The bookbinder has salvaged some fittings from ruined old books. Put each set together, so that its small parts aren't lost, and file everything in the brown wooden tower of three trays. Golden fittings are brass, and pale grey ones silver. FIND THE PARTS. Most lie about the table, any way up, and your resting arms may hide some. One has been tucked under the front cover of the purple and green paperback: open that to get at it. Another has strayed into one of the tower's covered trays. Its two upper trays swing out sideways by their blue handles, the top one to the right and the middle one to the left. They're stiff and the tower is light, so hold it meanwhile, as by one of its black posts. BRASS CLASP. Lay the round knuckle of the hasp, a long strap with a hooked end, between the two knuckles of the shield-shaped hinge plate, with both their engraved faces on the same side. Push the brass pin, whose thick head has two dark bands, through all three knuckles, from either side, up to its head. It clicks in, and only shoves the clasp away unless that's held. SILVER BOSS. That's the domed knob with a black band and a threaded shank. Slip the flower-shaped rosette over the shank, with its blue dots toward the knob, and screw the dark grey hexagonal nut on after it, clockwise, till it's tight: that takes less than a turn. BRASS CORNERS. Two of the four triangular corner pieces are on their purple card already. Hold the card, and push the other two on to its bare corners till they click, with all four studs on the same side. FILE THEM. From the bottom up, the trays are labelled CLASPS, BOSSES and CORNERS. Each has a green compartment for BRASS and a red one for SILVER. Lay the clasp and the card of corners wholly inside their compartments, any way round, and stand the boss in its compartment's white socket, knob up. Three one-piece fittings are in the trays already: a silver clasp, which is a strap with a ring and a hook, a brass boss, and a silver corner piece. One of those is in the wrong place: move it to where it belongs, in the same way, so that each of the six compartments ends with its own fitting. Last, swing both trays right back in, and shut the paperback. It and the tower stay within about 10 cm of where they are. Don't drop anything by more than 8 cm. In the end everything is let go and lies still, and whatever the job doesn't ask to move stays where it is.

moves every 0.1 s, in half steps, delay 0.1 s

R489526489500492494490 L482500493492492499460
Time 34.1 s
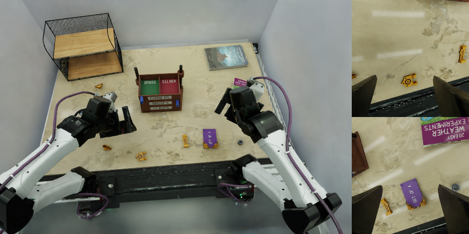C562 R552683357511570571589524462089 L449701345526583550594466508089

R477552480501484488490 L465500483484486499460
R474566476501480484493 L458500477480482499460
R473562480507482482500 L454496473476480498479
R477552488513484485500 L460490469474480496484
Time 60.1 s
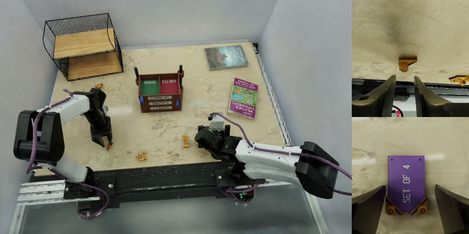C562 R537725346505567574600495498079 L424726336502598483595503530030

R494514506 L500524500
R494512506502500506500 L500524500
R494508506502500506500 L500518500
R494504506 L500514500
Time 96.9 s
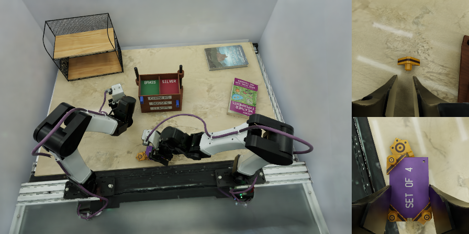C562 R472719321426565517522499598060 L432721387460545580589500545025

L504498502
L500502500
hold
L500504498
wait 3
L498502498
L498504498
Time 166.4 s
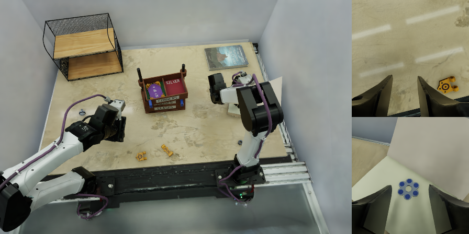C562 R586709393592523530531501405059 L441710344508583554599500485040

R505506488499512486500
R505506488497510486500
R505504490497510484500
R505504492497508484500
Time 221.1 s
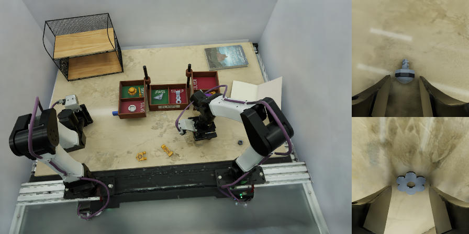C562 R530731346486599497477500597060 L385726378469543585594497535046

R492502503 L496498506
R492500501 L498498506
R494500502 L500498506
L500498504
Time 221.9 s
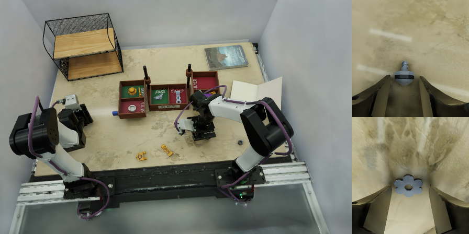C562 R529731346485599498477498597060 L385725379470542585594497534046

R500500498498500500460 L498496504
R500500500498500500460 L498496502500502500460
R500500500500500500460 L500498500500500500460
R500500500500500500460 L502500498498500500466
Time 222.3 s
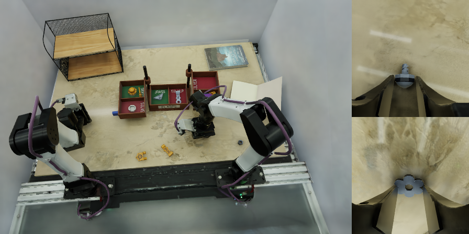C562 R529731346485599498477499597042 L385725380470542586594498534027

R500500500500500500460 L502502496498500500474
L502502496498500500474
L500500496498500500474
hold
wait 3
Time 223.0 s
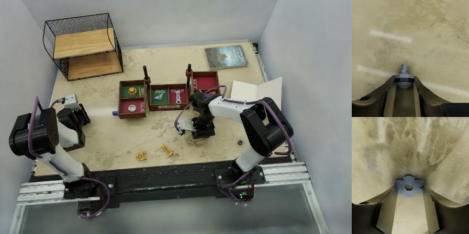C562 R529731346485599498477499597042 L385725380470542586594498534027

R494472494498500504490
R487444487497500510490
R468416470494500524490 L508474497502504500490
R447394458495502538490 L516446495502510498490
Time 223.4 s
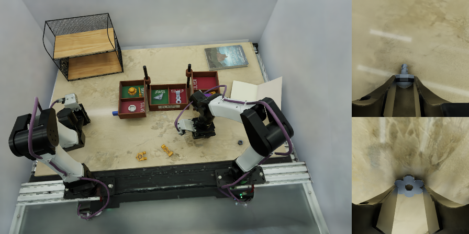C562 R529728344484599495477501597042 L385725379470543585594498534027

R430388447492502550490 L537418489506522496490
R424394438488502553490 L555406482508534497490
R424418444484502551490 L570424477502542494490
R425436456484502551490 L574450469495544492490
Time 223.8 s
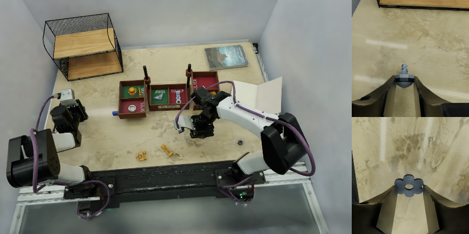C562 R519714337463593494478498598042 L391706378480534592597496522027

R432450469487502545490 L568474471491542491490
R425460483489502547490 L572474473493544491490
R416466492492502552490 L576466475497546492490
R424474496495500548490 L568468481499540492490
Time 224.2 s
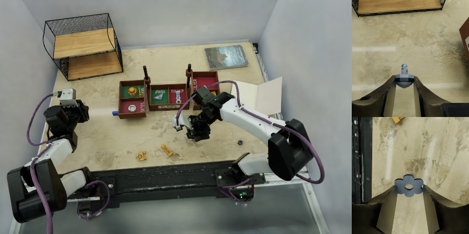C562 R511709334447584489481501598042 L401700373499535593600494503027

R420478496494500550490 L574468481503544492490
R412478500494500556490 L582472478503548492490
R426478501497500548490 L567484483502538494490
R419476504494498552490 L576486479504542494490
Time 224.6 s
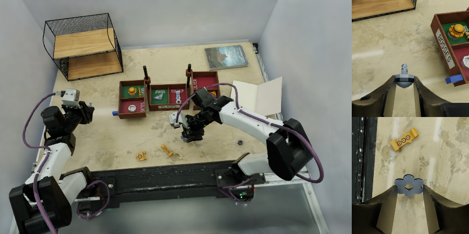C562 R502709333433573486482502598042 L410695369517534593598491485027

R411472508494498556490 L586488478506546494490
R425476507497498546490 L574496481504540494490
R423474514496498550490 L580500476506544494490
R416466526498498554490 L584508470505546492490
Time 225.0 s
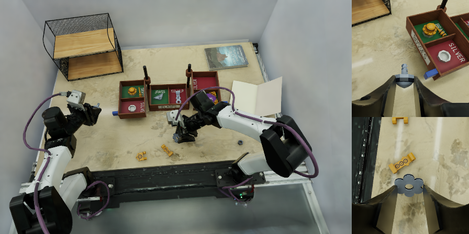C562 R493709333421560485484504599042 L420692367533529590594490468027

R430468525499498548490 L572512473502538494490
R429470535498498550490 L581514468504542494490
R424460547500498556490 L585510466506546494490
R437460544503498548490 L570510471506538494490
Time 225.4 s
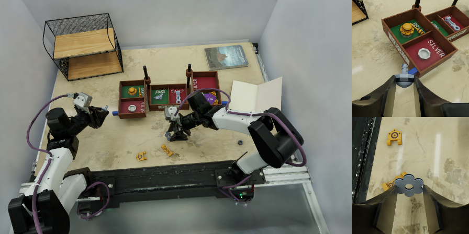C562 R484709337412544483484506599042 L431692362550527582587489451027

R436460548502498550490 L576510469506542494490
R434450557504500556490 L581508468509546493490
R446452550506498549490 L568510473508538495490
R467456534507498537490 L572518469506542494490
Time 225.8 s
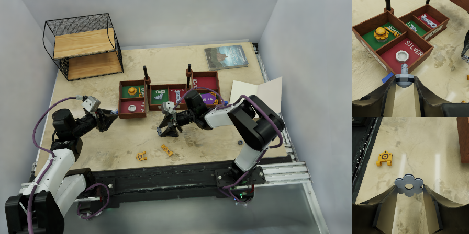C562 R475711343406528482485510598042 L442693357566523572575488435027

R482440521514498527490 L575522467508544495490
R489442517516498523490 L589534464511552493490
R495456514513498515490 L593544459511556493490
R497464512511498513490 L564530469513542493490
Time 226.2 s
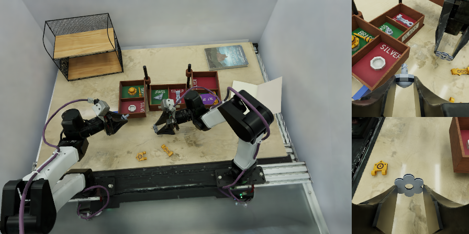C562 R473707344404520482483508598042 L453698352580521556559486421027

R499470510509500511490 L558520474517538493490
R499474508509500509490 L552512478521536493490
R500480506508500505490 L556522472517538493490
R500490502 L540520473512528495490
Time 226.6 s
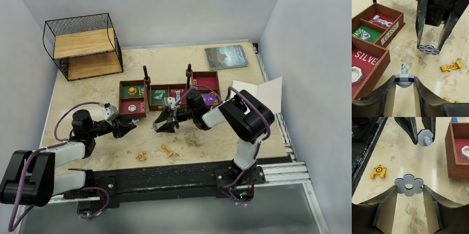C562 R473703345403517482482503598042 L460702349589518543545488411027

L534514474514524495490
R500506502 L530508478514522495490
R500508502 L532514476510524495490
R500508500 L528516476506520496490
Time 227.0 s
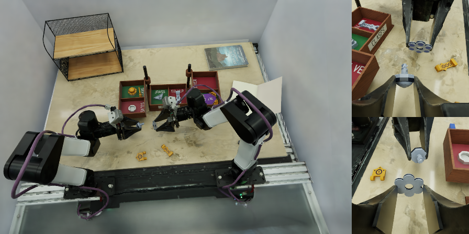C562 R473702345403516482482502598042 L464705347593515535536491407027

R500508502 L526512478506518496490
R500506502 L524508480508518497490
R500504502 L521510482506516496490
L519512481504516496490
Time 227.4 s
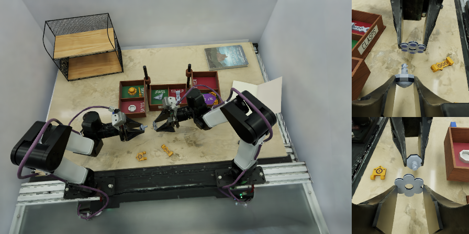C562 R474703345403517482482503598042 L467707345595513529531492405027

L517508485504514496490
L513504487504512496490
L511500489504510498490
R498500504 L509498491504508498490
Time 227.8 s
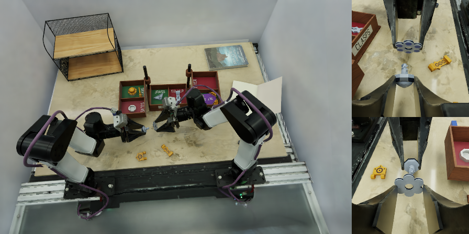C562 R474703345403517482482503598042 L468708344596512526527493404027

L509500491502506498490
L507500492502506498490
L507500492
L502502494
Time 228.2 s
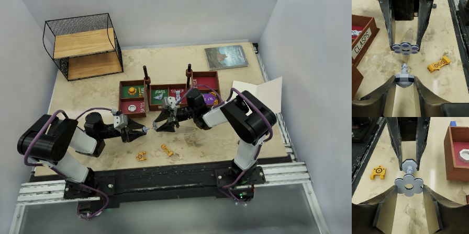C562 R474703345403517482482502598042 L469707344596511525525494403027

L502502496
hold
hold
hold
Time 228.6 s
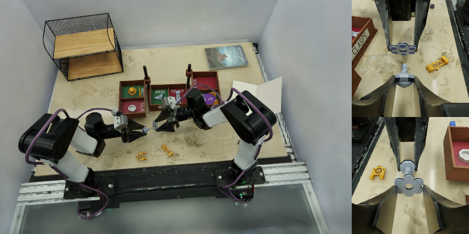C562 R474703345403517482483502598042 L469707343597511524524495403027

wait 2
R492502497
R484502495500498500490
R480504493
R482502493
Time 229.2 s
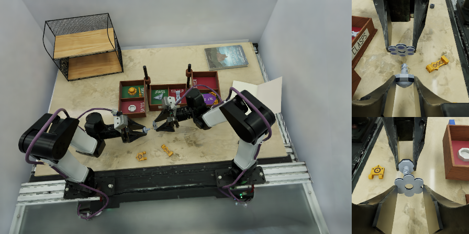C562 R473704346403518483483503599042 L469707343597511524524495403027

R481500489500496500490
R481500489
R477500490
R481502489498496500490
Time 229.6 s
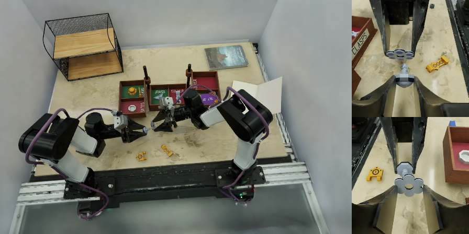C562 R470704346403518482482502598042 L469707343597511524524495403027

R487502491
R490498493
R495496492
R495498492
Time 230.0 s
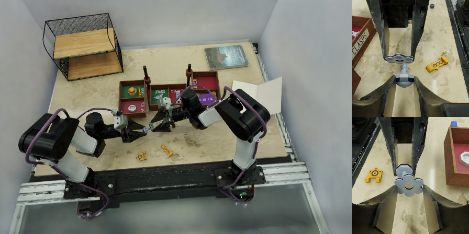C562 R469705346403518482482502598042 L469707343597511524524494403027

R495498490
R497498492
R496498494
hold
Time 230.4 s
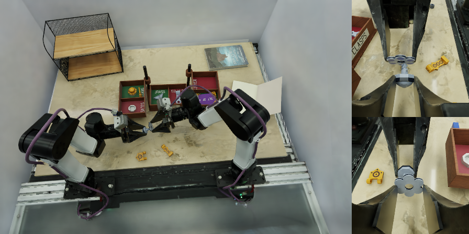C562 R469705345403518481481503598042 L469707343597511524524494403027

hold
hold
R498500494500498500490
R495502488
R493502483500494500490
